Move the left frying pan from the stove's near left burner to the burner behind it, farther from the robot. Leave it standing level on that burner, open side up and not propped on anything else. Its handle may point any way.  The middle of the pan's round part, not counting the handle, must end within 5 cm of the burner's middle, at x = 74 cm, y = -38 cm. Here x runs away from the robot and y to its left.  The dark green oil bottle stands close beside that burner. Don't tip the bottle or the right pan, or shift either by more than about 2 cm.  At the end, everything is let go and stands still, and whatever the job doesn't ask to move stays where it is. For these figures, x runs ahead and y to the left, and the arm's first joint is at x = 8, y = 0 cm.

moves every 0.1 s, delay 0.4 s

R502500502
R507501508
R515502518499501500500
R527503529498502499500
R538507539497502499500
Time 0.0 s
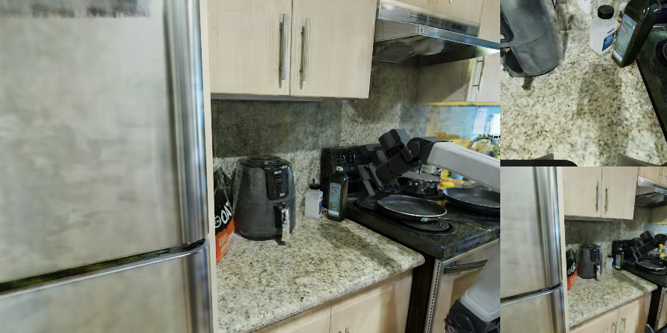C512 R601572451477565573594496533074

R547513544496501499500
R558516545496500499500
R567516544497499500500
R577515541499498501500
R585517536501497501500
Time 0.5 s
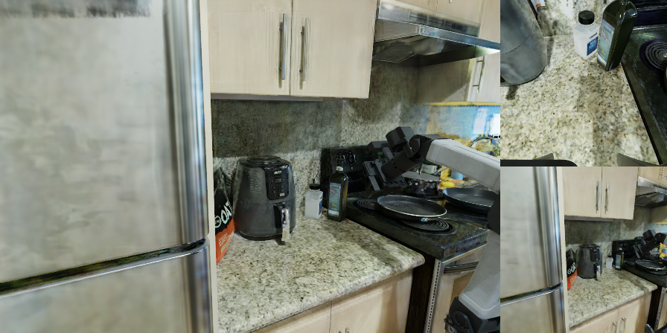C512 R614572462483565574597497525074

R591518528502497502500
R593520520503497502500
R591520511505497502500
R585519503506497502500
R576518497506496501500
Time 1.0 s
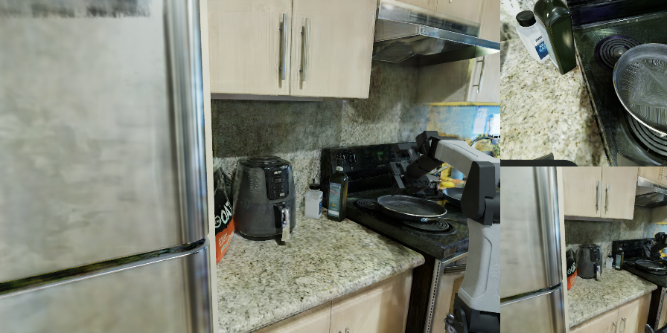C512 R651577478489566575599498515074

R564515495506496501500
R548513495505495501500
R528511498504495501500
R510510501502495501500
R501509503501495502500
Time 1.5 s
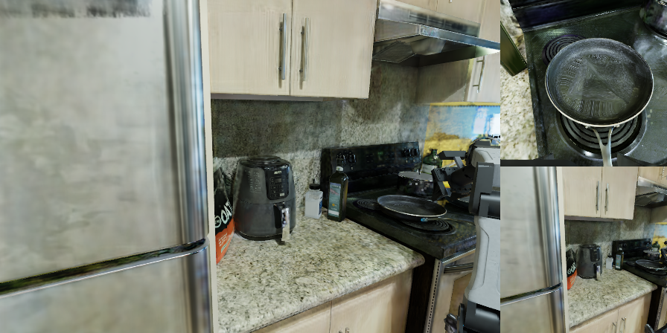C512 R689582478493560579600499509074

R497509504500496502500
R498510504499497502500
R499510503499498502500
R499510503499498502500
R499510503
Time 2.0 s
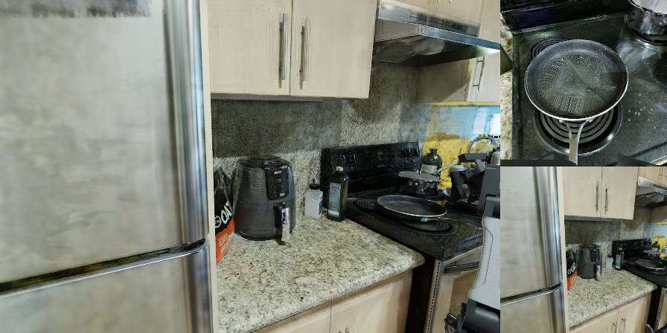C512 R697583476492557582599498511074

R500508502
R500505501
R499502500
hold
hold
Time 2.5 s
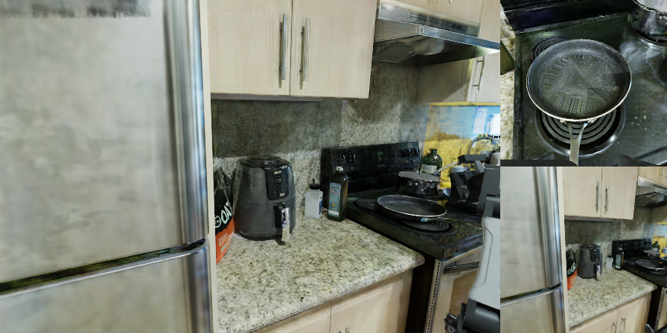C512 R697585476490557581599500512074

R495505503501500500500
R491510506503500500500
R486521513505501501500
R483521518508502501500
R488508519510503499500
R495501520511503497500
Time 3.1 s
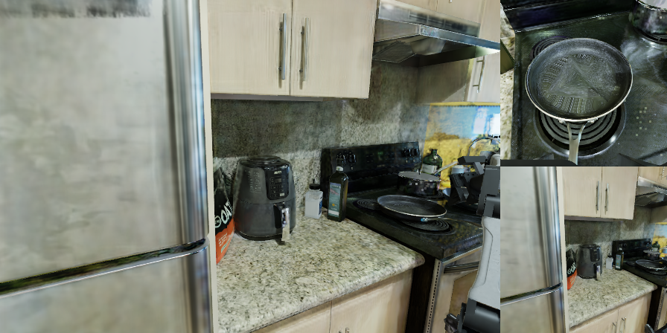C512 R697588477489557581599500513074

R501496518511503495500
R502497514510503496500
R501497510507503497500
R500496507506503497500
R500496506504503498500
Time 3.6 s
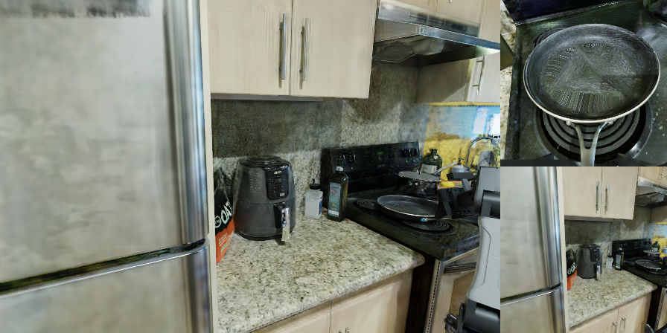C512 R691602483487554583599503513074

R500499504503503498500
R500499502502503499500
R500502502501503499500
R500504501
R500505501
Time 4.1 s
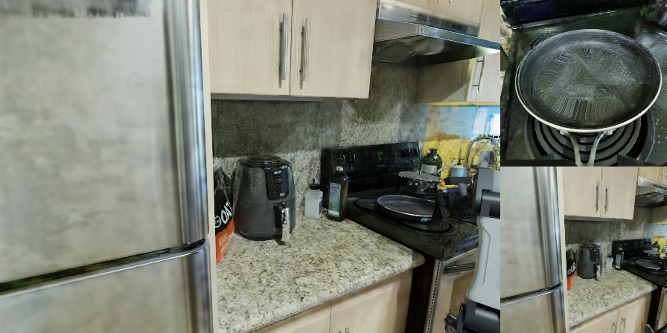C512 R691605486488549586599501513074

R501506500499503500500
R501505499499503500500
R501504498499503500500
R501505497498503500500
R501505497498503501500
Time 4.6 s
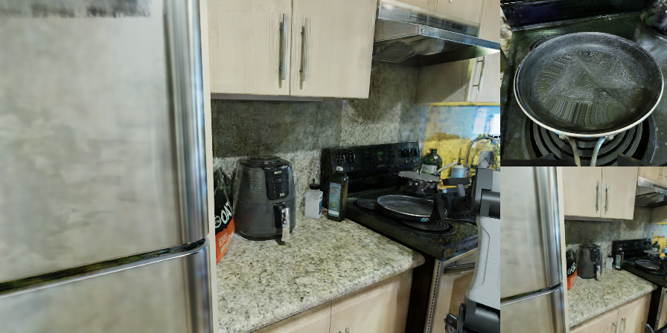C512 R690606488489548587599499513074

R501504497498503501500
R500503498498503501500
R500502498
hold
hold
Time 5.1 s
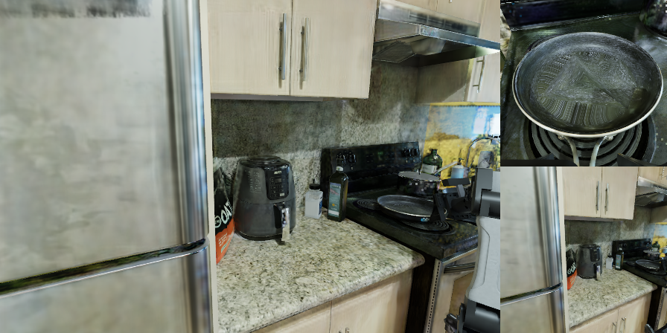C512 R691607488489548587599499512074

R500498499
R500498499
R499498499
R499498499
hold
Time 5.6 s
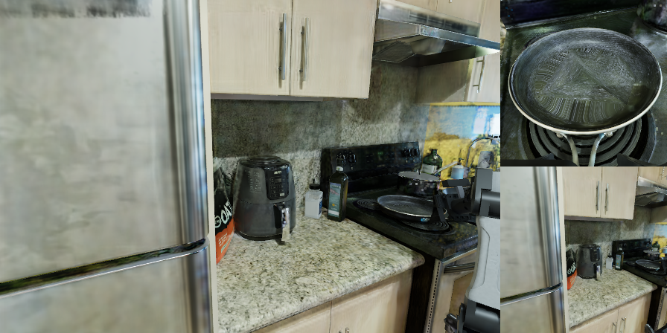C512 R691607487491549587599500510074

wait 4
R500499500500499500460
R500499500500500500460
R500499500500500500460
R500498500500500500463
R501499500500500499477
R501499500500500499478
R501499500500500500478
R501499500500500500478
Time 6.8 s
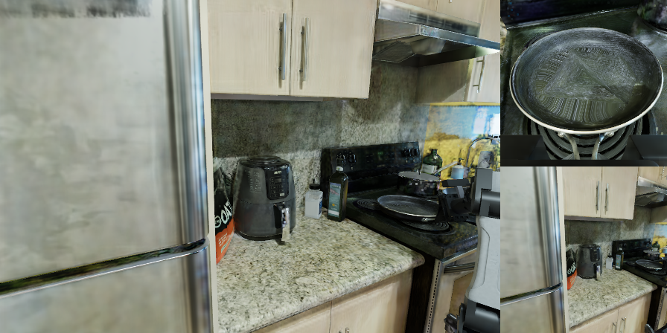C512 R690607487491549587599500511023

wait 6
R501493500502500500490
R501486501503500500490
R500474501506500500490
R499463502508499500490
R498454502510499501490
R499446503512499501490
R500445505514499500490
R500444507515498499490
R501445510516498497490
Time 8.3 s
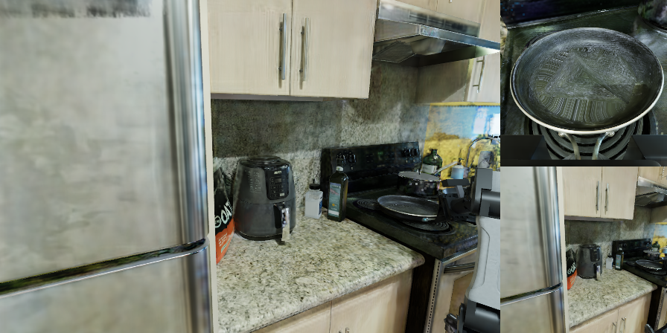C512 R690607486490550586599501510023

R501446511516497497490
R501447512516497496490
R501447512516497496490
R501448512517497495490
R501448512517497495490
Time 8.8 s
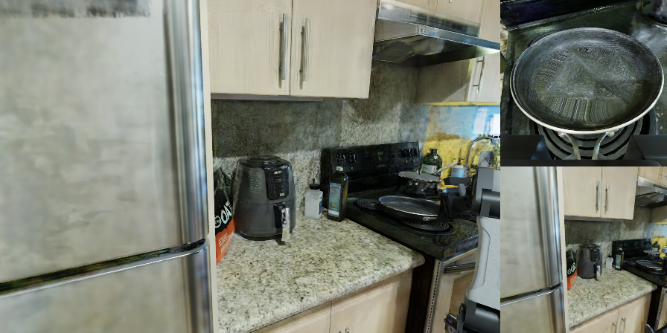C512 R690605485490552585600505508023

R502449512517496495490
R503451514517496493490
R503454516517494491490
R503457518517494490490
R502462518516493490490
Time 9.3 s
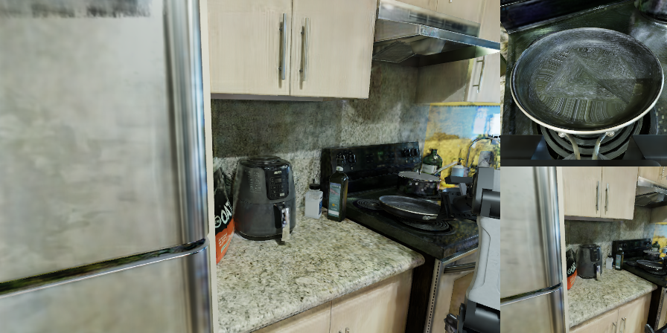C512 R689604484491552585599509505023

R502471517514494491490
R505481515511496492490
R508490512508499493490
R509495509505501494490
R509498507503502495490
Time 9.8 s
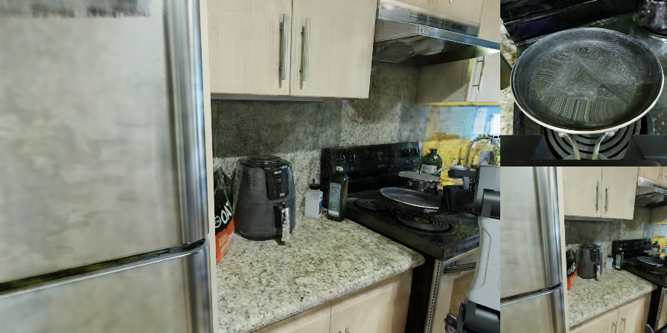C512 R688595485488545588599508509023

R508500505502502496490
R507503503501502497490
R506505502
R505505501
R504506501
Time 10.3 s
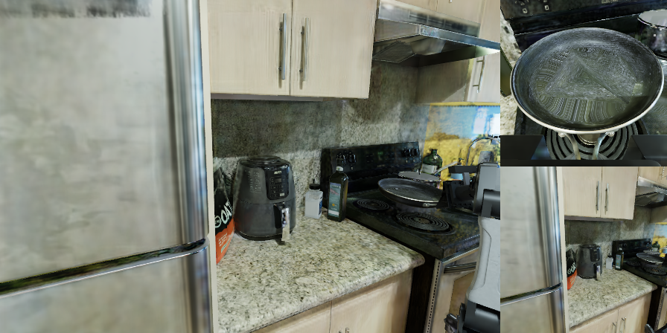C512 R689592487488539591599502512023

R504506501
R503506501
R503506501
R502505501
R501505501
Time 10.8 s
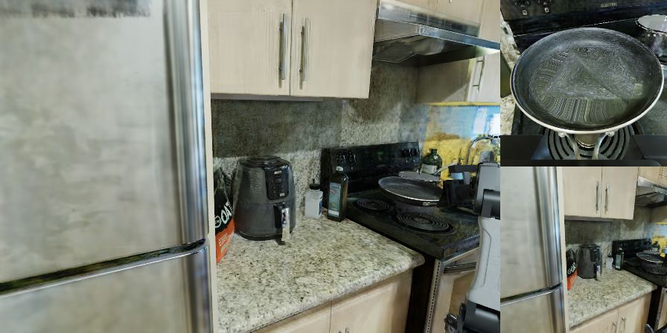C512 R690591487489539592599501511023

R500504501
R500504501
R501503501
R501501501
R501500502
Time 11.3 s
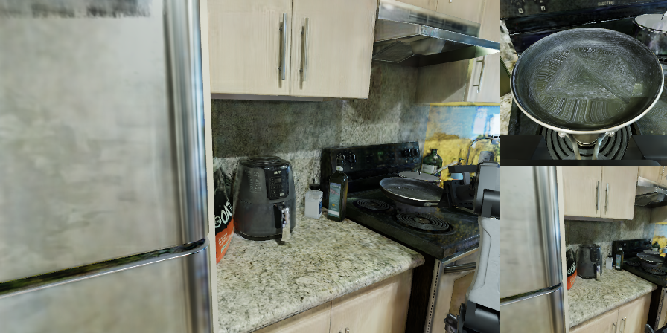C512 R690592487491539591599500510023

R497500506500500500490
R494500509499501500490
R485500518499502500490
R476499526499503500490
R469498533500504500490
R467496537501505500490
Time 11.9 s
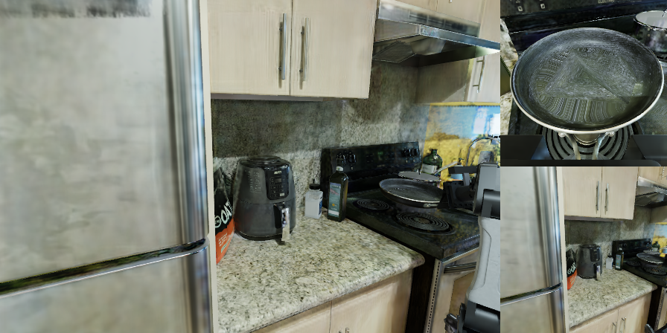C512 R690593487491540591600500510023

R474493534502506500490
R480490534503508499490
R484487535504510498490
R488483536506511497490
R490478539507512496490
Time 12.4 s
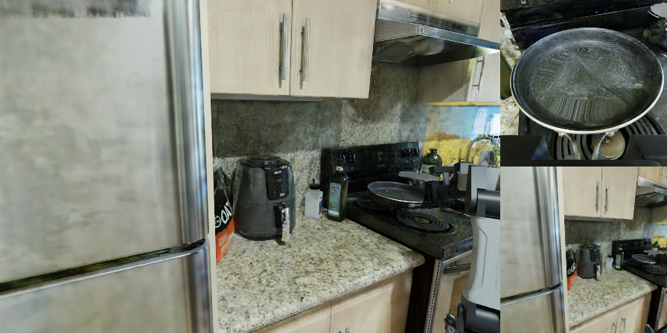C512 R676596497490545589599502510023

R486474543509511496490
R489470540510510495490
R489475538510509495490
R491481536509508496490
R499481530509508496490
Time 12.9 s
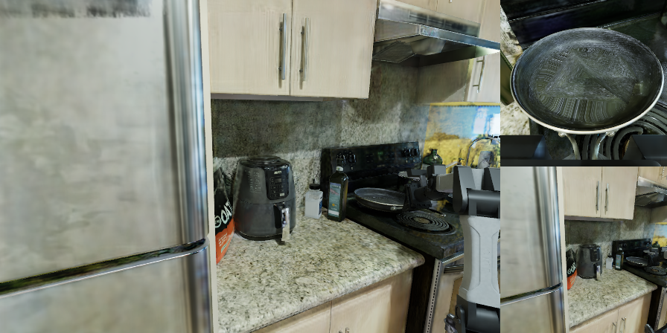C512 R665602506495551586600503504023

R506488524508507496490
R511490518507507496490
R512491515506507496490
R512495514505507497490
R512498512504506497490
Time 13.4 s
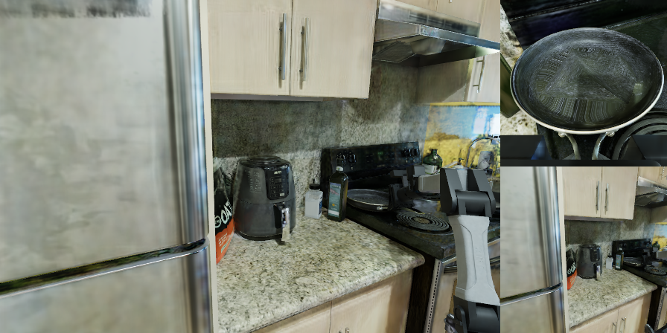C512 R656606514497551586600502503023

R511500510503506497490
R510501508503506497490
R510503507502506498490
R509505506500506498490
R509506506498506498490
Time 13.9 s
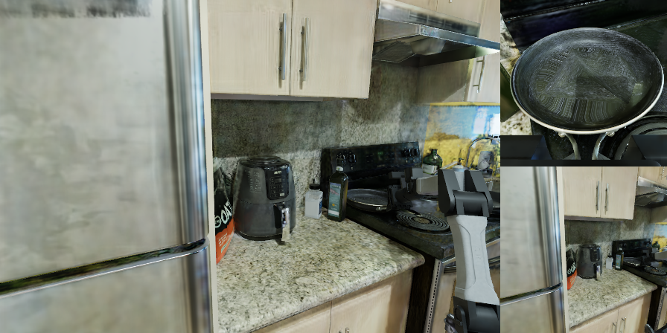C512 R657607516498550587600501502023

R509509505495506498490
R509512504492505498490
R508512503492505498490
R507512498492505498490
R506513495493505498490
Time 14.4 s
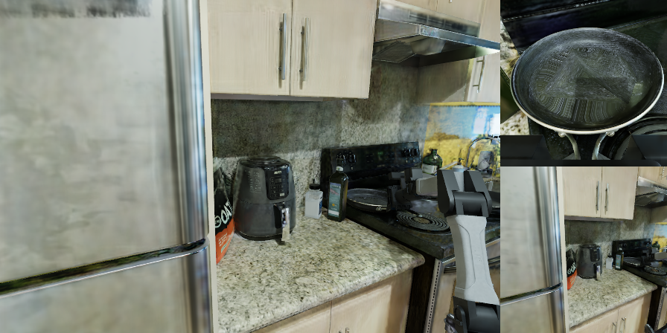C512 R657607517498549587600501501023

R506512495493505498490
R506512495493505498490
R506512495493505498490
R506513495493505498490
R506513494493505498490
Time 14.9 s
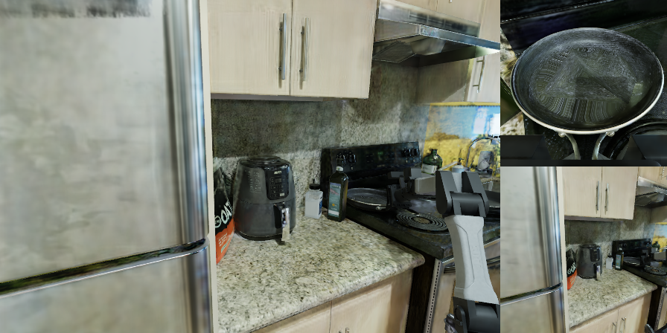C512 R658607519499549587600501501023

R506513494494504499490
R506514493494503499490
R506515493495503500490
R504515494495502500490
R503514494495502500490
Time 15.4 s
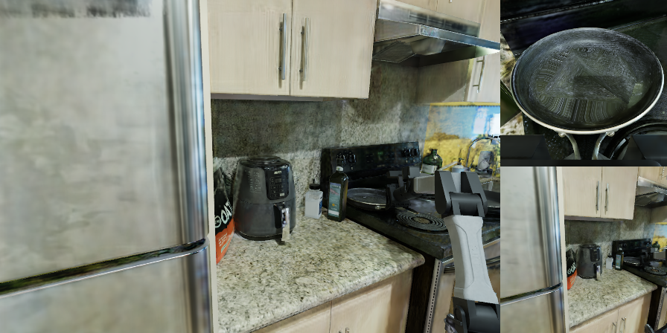C512 R657607519501550586600499500023

R502514494495502500490
R502514494495502500490
R502513494495501500490
R502512495496501500490
R502511495496500500490
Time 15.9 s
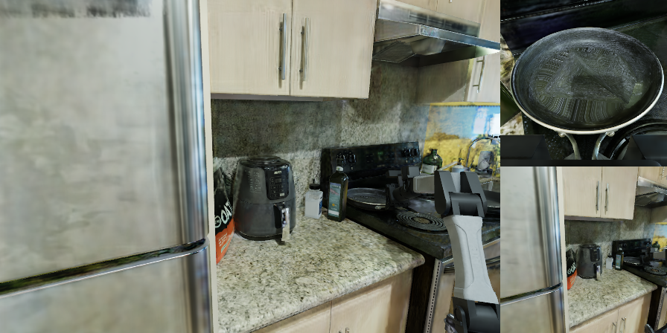C512 R657607519501551586600499499023

R502510495496500500490
R501510495497500500490
R501510496497500500490
R501510496497500500490
R501509496497500500490
R501509496497500500490
R501509496497500500490
R501500496500500500540
R501492496503500500540
R501488496503500500540
R494478499504498503528
R489462499505497504508
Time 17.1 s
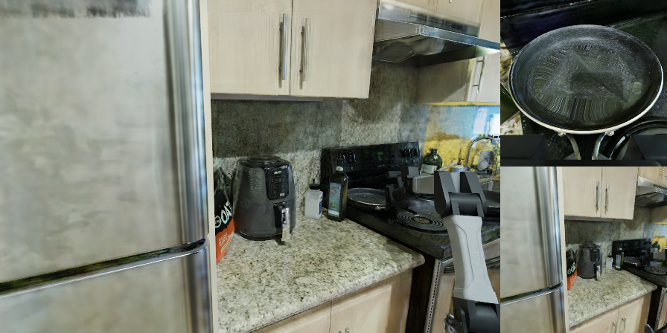C512 R658607519502551586600498498025

R486450499505496505506
R485436492505496506500
R484427484505495506500
R483430477505495506500
R483433473506495506500
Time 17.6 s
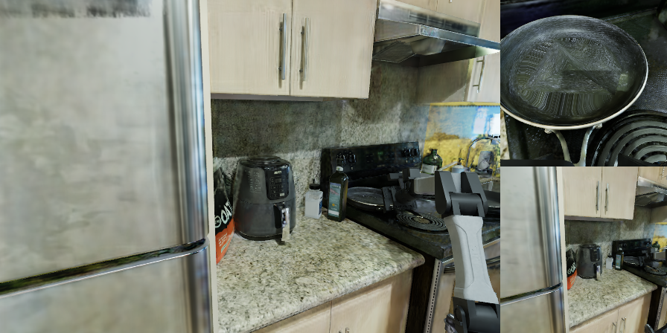C512 R662608518509553584600493494075

R482446476506495506500
R481458481505495507500
R480471488504494507500
R480480493504494507500
R480482495504494507500
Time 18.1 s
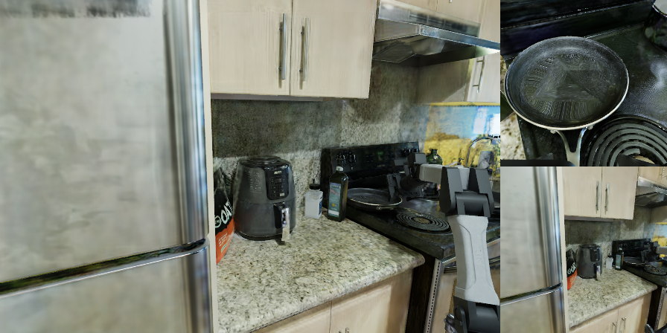C512 R663591511510552585599492493075

R480481497504494507500
R481480497505494507500
R481479497505494507500
R481479498505494507500
R484483499505495506500
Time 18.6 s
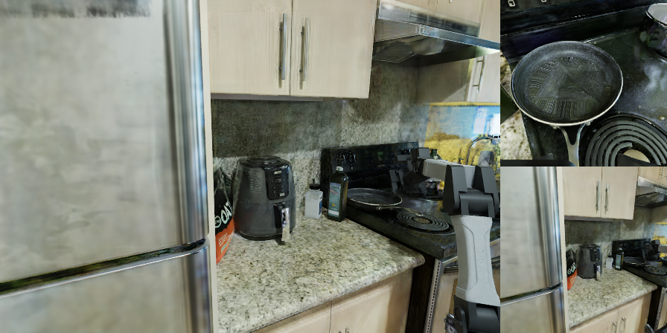C512 R663589509511553584599492493075

R488491500503496504500
R492499502501498503500
R496504503
R499505502
R501505502
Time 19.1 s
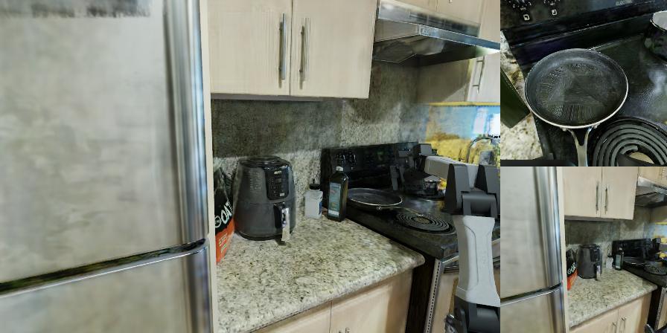C512 R659582508505549587600497496075

R502505502
R502505502
R502505502
R501505502
R502504502
R502503502
R502502502
R501503502
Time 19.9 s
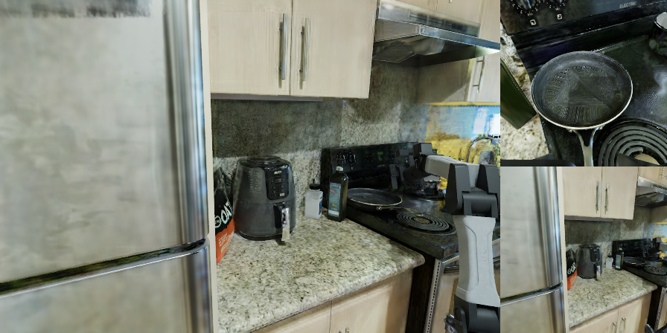C512 R659582508503549587600499497075

R502503502
R502503501
hold
hold
hold
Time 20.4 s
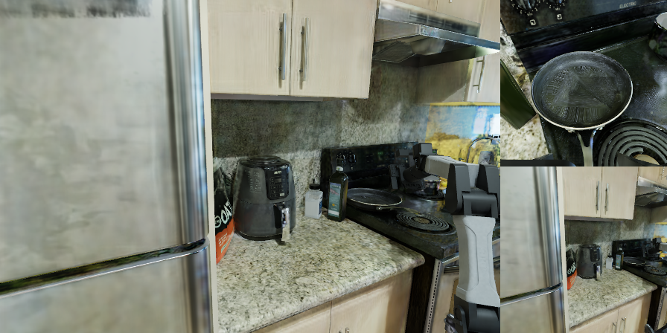C512 R659583508503549587600499497075

hold
hold
hold
hold
hold
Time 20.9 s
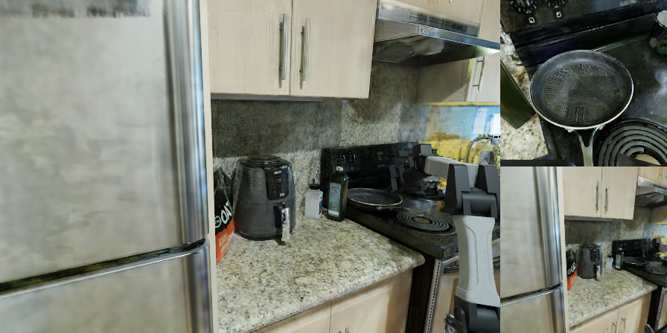C512 R659583508503549587600499497075

hold
hold
hold
hold
hold
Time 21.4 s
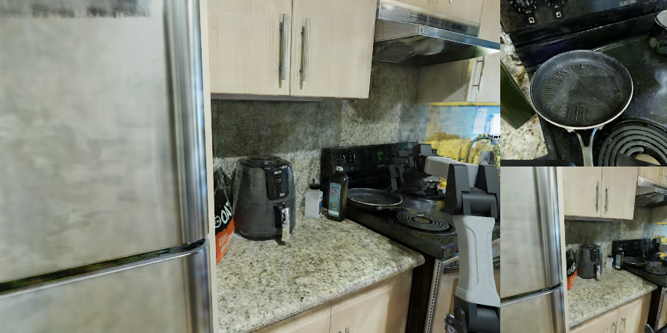C512 R659583508503549587600499497075

hold
hold
hold
hold
hold
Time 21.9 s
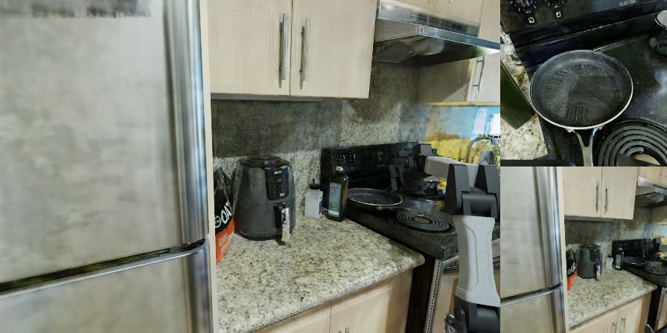C512 R659583508503549587600499497075

done
